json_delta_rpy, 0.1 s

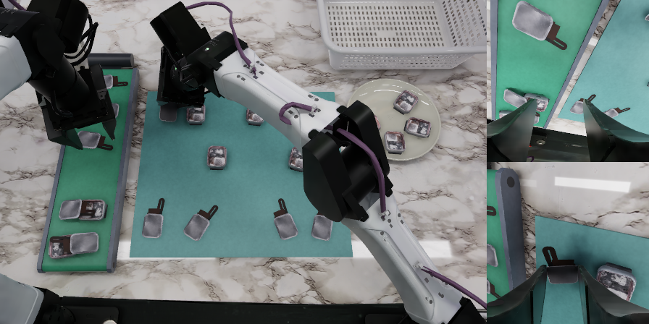R 431 152 37, 40 44 -81, 12 -90 -42, 34. L 305 258 119, 15 5 -99, 36 -93 1, 52. Camera 7 3 704, 40 0 -92, 2 -100 1

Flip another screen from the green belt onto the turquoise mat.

{"right": {"position": {"x": 0.1, "y": -0.3, "z": 0.9}, "grip": 0.27}, "left": {"grip": 0.59}}
